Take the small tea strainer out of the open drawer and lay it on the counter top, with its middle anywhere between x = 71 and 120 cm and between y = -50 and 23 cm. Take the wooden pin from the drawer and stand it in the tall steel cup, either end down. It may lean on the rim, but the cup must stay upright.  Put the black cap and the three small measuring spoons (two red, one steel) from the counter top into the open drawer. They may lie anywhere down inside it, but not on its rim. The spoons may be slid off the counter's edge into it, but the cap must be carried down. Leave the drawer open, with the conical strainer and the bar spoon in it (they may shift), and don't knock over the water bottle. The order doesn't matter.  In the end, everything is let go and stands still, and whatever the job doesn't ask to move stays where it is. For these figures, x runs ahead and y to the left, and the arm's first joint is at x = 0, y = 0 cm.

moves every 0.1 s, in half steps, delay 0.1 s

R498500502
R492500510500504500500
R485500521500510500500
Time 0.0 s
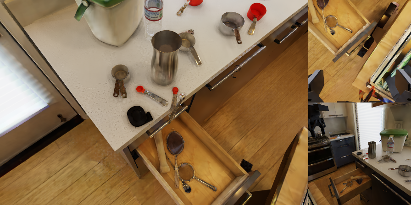C563 R573563262499600499600501495085

R475502533500518500500
R462504548500526500500
R449508562500534498500
R435512575500540498500
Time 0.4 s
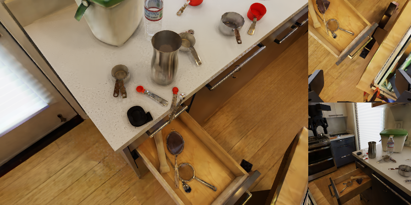C563 R571563266499600499599501489085

R422518587500546498500
R410526596500552498500
R396536602498558498500
R382546607498562498500
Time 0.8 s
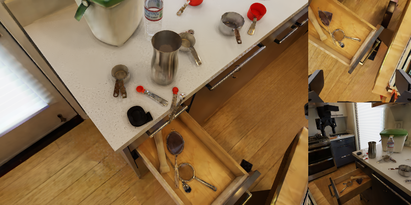C563 R562565276499600499595501470085

R370558610500566498500
R358572608500568498500
R348586604500570498500
R340600599500572498500
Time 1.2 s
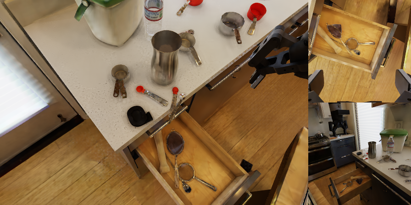C563 R547571289499600499584500446085

R336612591500572500500
R331624581500572500500
R331632569500572500500
R332640557500570498500
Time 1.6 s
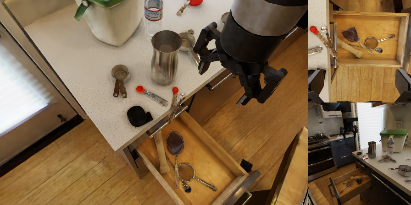C563 R530582300500600499567500426085

R336644545500568498500
R343648535500564498500
R353646524500560498500
R366642514500556500500
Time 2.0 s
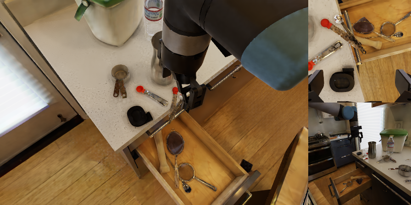C563 R508600308500600500539500408085

R380634505500550500500
R396622500500544500500
R412606496500538500500
R430586493500530500500
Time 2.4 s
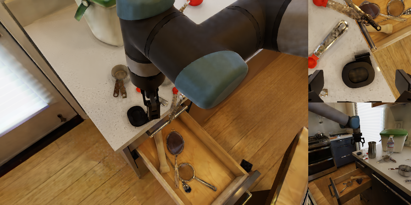C563 R493616309500600500519500402085

R450564494500522498500
R468542493500514498500
R482526495500506498500
R492516496
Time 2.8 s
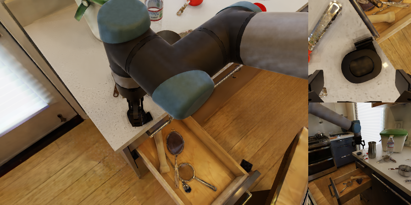C563 R486624309500600500508500400085

R496510496
R498506498
R498506498
R500504498
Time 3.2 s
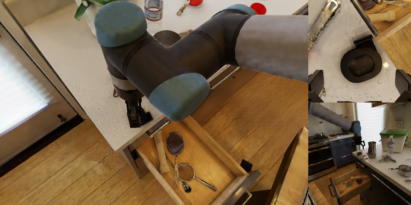C563 R485625309500600500508500400085

R500504498
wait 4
R500508500
R500514498
R500520498500498500500
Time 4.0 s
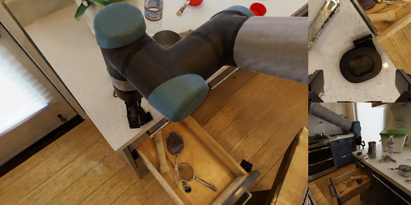C563 R485625308500600500508500400085

R500524498
R502524498500496500500
R502524498
R502522496
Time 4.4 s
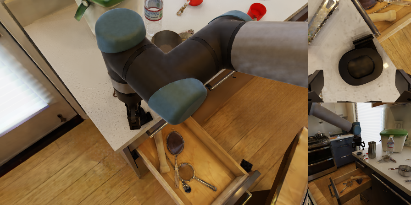C563 R485628308500600500508500400085

R502518496498496500500
R500516498
R500516498
R500514498
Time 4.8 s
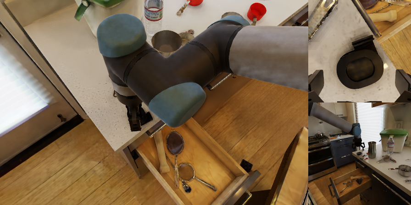C563 R485630308500600500510500400085

R500514500
R502512500
R502512500
R502512500
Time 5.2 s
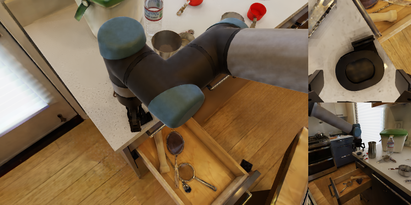C563 R485631308500600500510500401085

R502512500
R502510500
R502510500
R502510500
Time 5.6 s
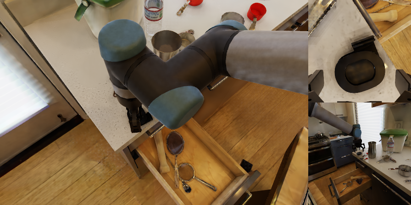C563 R485633308500600500510500401085

R502510500
R502510500
R502510500
R502510498
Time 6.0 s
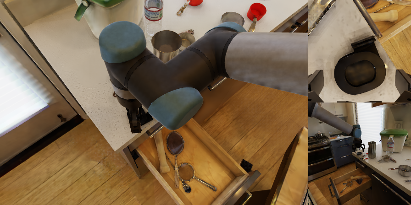C563 R485634308500600500510500401085

R502510498
R502508500
R502506500
R502504500
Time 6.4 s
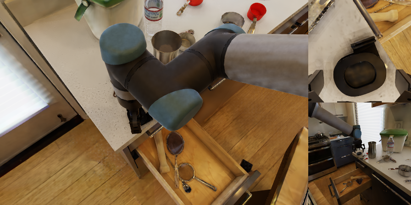C563 R485634308500600500510500401085

hold
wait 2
R502502500500500500460
R502500500500500500460
R502500500500500500460
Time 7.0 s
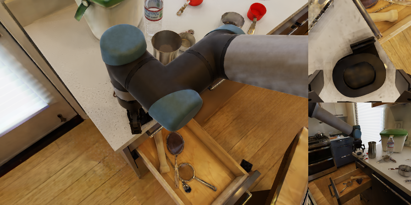C563 R485635308500600500511499401085

hold
R500498502500500500460
R500498502500500500460
R500498502500500500460
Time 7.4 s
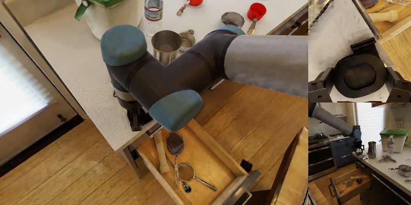C563 R485635308500600499511499401060

R500498500500500500460
R504480498
R508460498
R533438485500492500490
R557422474502484500490
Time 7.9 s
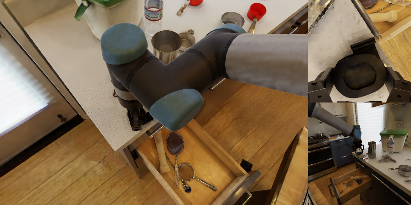C563 R486634308500600499511499401060

R582414461502478500490
R600410452502472500490
R610408445500470500490
R616408443500468500490
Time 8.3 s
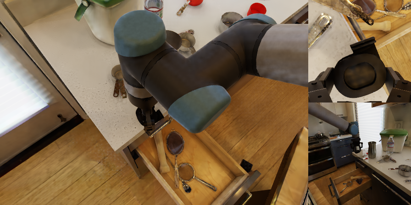C563 R494624304500600500519500402060

R620408441500468500490
R622408441500468500490
R614414443500470500490
R606420446500472500490
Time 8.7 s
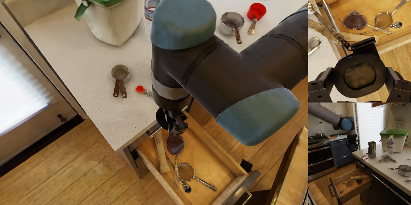C563 R508614297500600500532500405060

R578440459500480500490
R551460472500486500490
R529476483500492500490
R516486491
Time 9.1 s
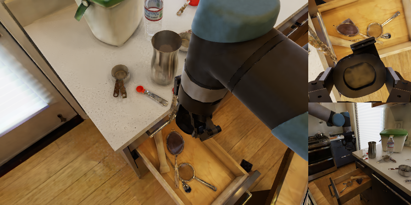C563 R519606292500600500540500409060

R508492496
R504494498
R502496498
hold
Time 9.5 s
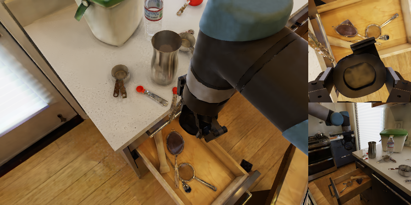C563 R520605291500600500542500409060

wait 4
R504520502
R518570503
R538632500
R560684493
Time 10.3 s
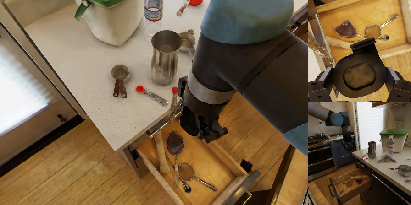C563 R520606291500600500542500409060

R571700483
R567676479
R549624482
R531576487
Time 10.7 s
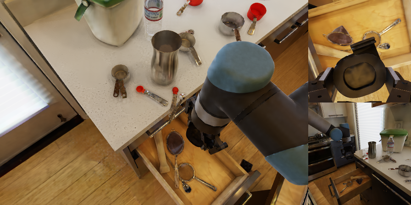C563 R528629290500600500542500409060

R518542493
R508522498
R504512500
R502506500
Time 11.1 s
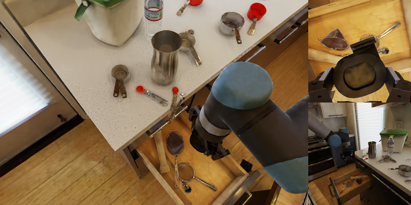C563 R531636289500600500542500409060

hold
hold
hold
hold
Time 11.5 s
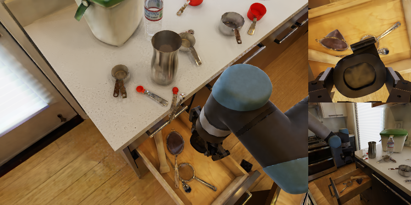C563 R531637289500600500542500409060

hold
R500508504
R506540512
R515586521
R527640531
R545692530
R563734523
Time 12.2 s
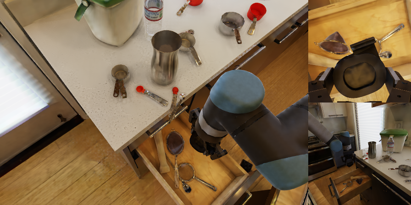C563 R533645291500600500542500409060

R580760509
R566706499
R575706483
R583702465
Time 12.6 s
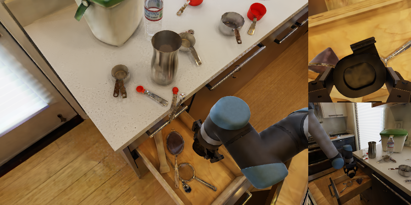C563 R540673293500600500542500409060

R590704450
R592692440
R583662438
R564620447
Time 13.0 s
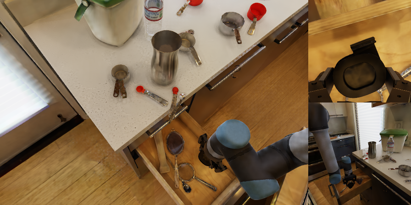C563 R550697289500600500542500409060

R542578462
R525544475
R513524485
R508510492
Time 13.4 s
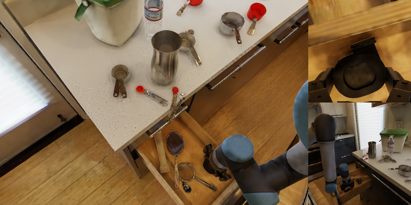C563 R556709284500600500542500409060

R504506496
R502502498
hold
hold
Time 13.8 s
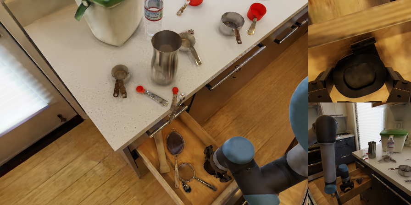C563 R557710283500600500542500409060

hold
R500500500500500500514
R500498500500500500511
R500480500500508500511
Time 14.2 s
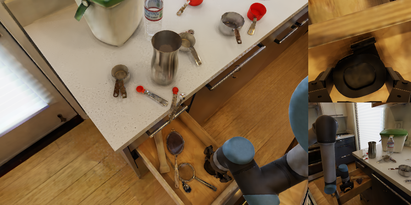C563 R557710283500600500542500409060

R498462498500514500511
R496456498500530500508
R492456496500542500500
R492468496500538500500
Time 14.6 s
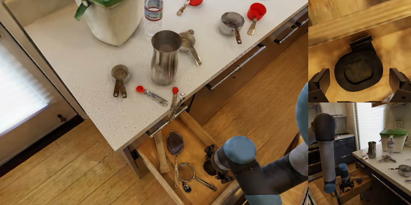C563 R557707283500600500536500407071

R494478496500528500500
R494488498500516500500
R496492498500508500500
R496494500
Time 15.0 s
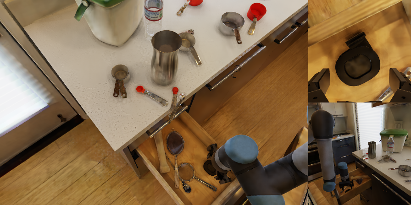C563 R557704282500600500524500403071

R496496500
R496496500
hold
hold
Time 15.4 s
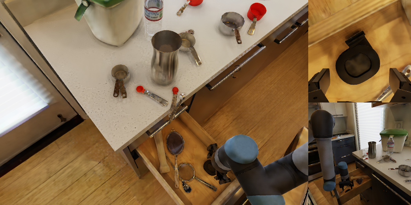C563 R556703282500600500523500403071

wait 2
R500502500500502500500
R496502498500508500500
R490500492500518500500
R482500489500530500500
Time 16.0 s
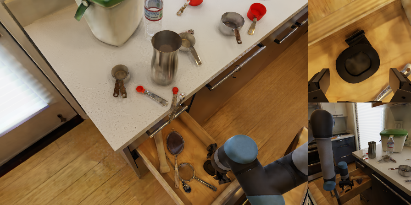C563 R556703282500600500522500402071

R475500483500542500500
R467498479500552500500
R463498476500560500500
R459496472500566500500
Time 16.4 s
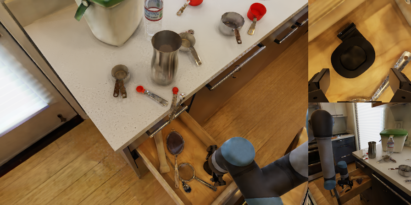C563 R553703280500600499506499400071

R457496470500570500500
R457496468502570500500
R459496470502568500500
R461496472502564500500
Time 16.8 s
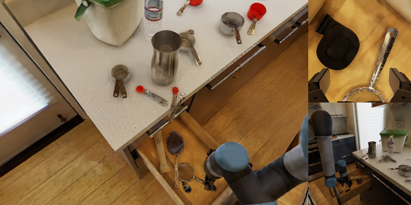C563 R548703276500600499478500402071

R465498473500556500500
R471498479500548500500
R479498485500534502500
R486498491500522502500
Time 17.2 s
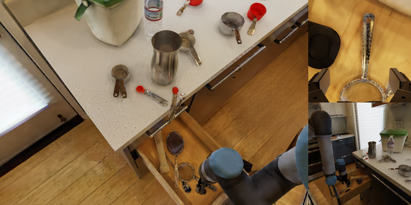C563 R544702273501600500455500411071

R492498494500514502500
R494500498500506500500
hold
hold
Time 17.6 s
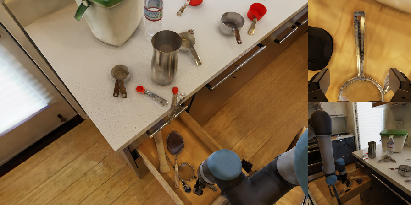C563 R543702272500600500449500414071

hold
hold
hold
hold
R500506500500500500460
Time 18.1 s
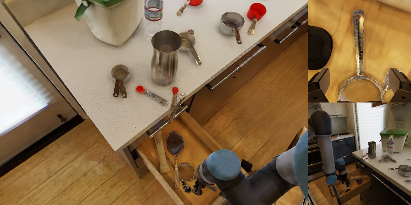C563 R543702272500600500448500414071

R500512500500498500460
R500518500500498500460
R500522500
R500524498500498500470
